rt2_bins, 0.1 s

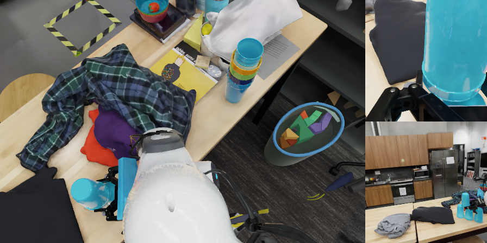R 59 396 129, -63 64 -45, 71 70 -1, 73. Camera 123 149 909, 30 26 -92, 65 -76 0

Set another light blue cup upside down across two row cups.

0 128 128 127 127 128 128 159
